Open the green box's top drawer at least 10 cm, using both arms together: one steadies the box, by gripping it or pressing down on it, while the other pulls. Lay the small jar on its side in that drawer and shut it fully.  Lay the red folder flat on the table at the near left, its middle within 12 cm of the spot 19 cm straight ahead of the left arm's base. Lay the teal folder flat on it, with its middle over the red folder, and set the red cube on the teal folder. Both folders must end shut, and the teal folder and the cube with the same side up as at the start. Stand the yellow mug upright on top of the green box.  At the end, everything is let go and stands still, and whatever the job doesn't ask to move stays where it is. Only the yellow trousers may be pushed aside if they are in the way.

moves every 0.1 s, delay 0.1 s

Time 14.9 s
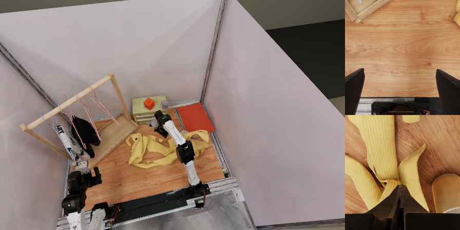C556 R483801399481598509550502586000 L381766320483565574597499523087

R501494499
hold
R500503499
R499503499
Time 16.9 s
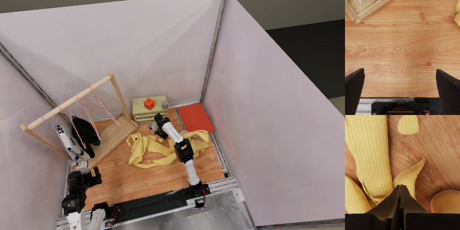C556 R483817401484599506547502588000 L381766320483565574597499523087

R515537496500496497500
R522523490501497498500
R527511489503497499500
R534508481501498498500
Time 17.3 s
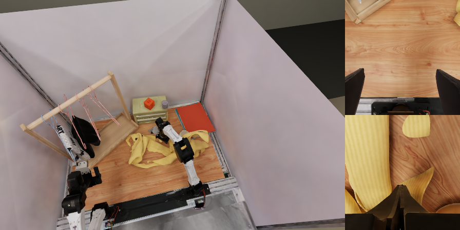C556 R485825398484599505544502590000 L381766320483565574597499523087

R542509475498499496500
R546509471496500495500
R547510469495500495500
R547510467495499494500
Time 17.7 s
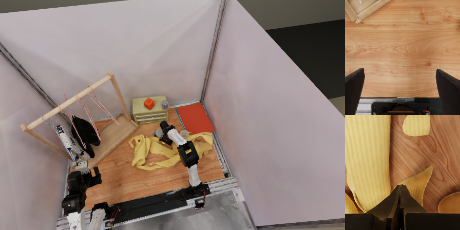C556 R494825392483598510542499591000 L381766320483565574597499523087

R547510466494499494500
R547511464493499494500
R547511463493499494500
R537512470493500494500
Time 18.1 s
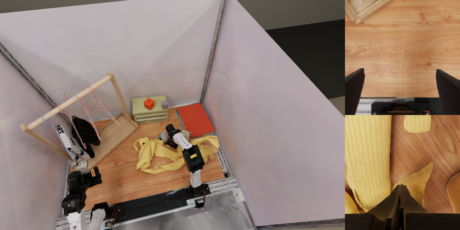C556 R504824386483598511541497591000 L381766320483565574597499523087

R535512469492500494500
R532513471492500494500
R534513469491500494500
R531513471490500494500
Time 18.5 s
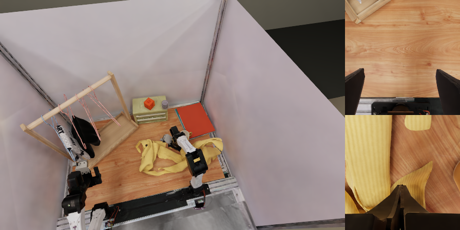C556 R508824382483598513540495591000 L381766320483565574597499523087

R529513472490500494500
R526514472490500494500
R527514470490500494500
R527514470489501494500
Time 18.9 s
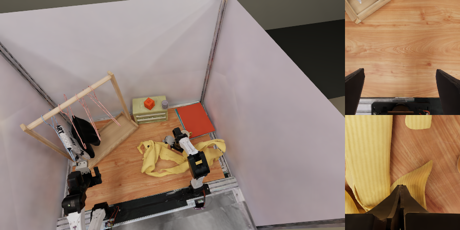C556 R512823380483598513540495592000 L381766320483565574597499523087

R525514471489501494500
R525514472489501494500
R525515471489501493500
R524514471488501494500
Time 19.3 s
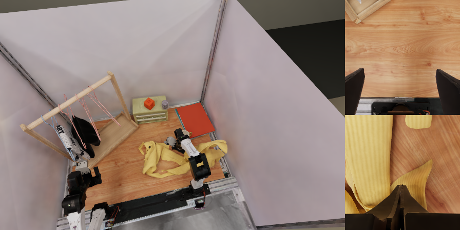C556 R515823378483598514539494592000 L381766320483565574597499523087

R521515473488501494500
R519515474488502494500
R518515475488502494500
R518515475488502493500
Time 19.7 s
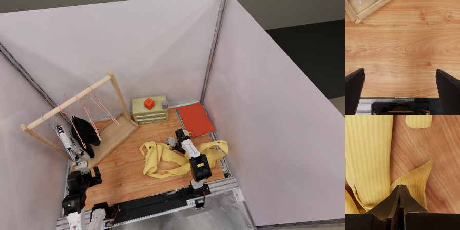C556 R516823378483598514539494592000 L381766320483565574597499523087

R518515475488502493500
R518515475488502493500
R518515475488502493500
R518515475488502493500
R518515475488502493500
R518515475488502493500
R518514475488502494500
R518514475488502494500
R518514475488502494500
R500500500500500500500
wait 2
R502501499
R502489507497508500500
R501477516494516500500
R505470524493523499500
R510469528493527499500
R522477519493529498500
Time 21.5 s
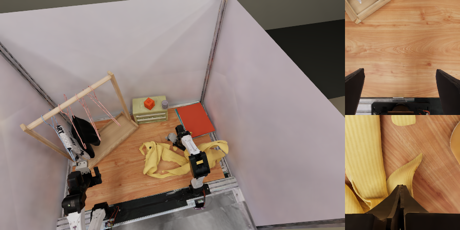C556 R517816384486598511553498585000 L381766320483565574597499523087

R532484512493529497500
R539490509494529497500
R542491510495528496500
R542492511496528496500
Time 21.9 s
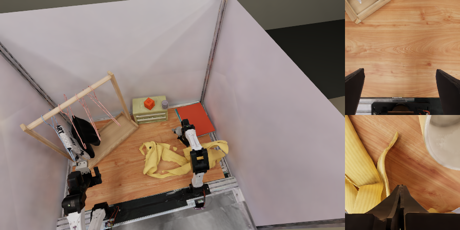C556 R529813386493600506574501567000 L381766320483565574597499523087

R542492510496528496500
R542494503496527496500
R543496498496527496500
R530496498498519497500
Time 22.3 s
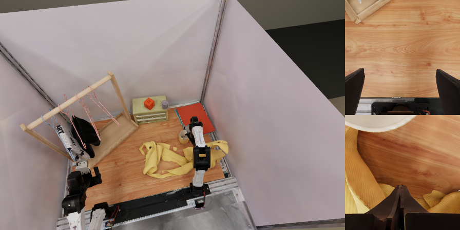C556 R541812387497600503588501547000 L381766320483565574597499523087

R529497494498518498500
R530498491498518498500
R524498493499514498500
R522498483498512498500
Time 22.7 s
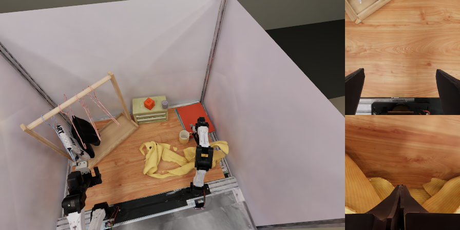C556 R550812384499600500595501530000 L381766320483565574597499523087

R515498476498509498500
R510497467499506499500
R509493465501505499500
R510491466502504498500
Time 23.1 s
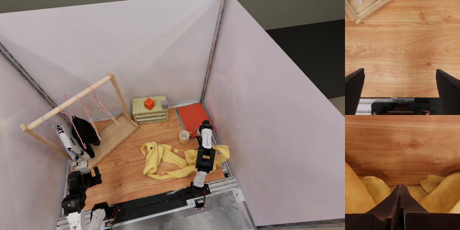C556 R555814376500600495598501521000 L381766320483565574597499523087

R509492468502502498500
R508494468
R509495467501500499500
R507495478
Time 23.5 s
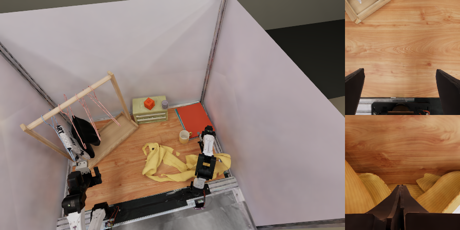C556 R557813363500600495599501517000 L381766320483565574597499523087

R507495480
R505497479500499499500
R505498473
R505499473496499500500
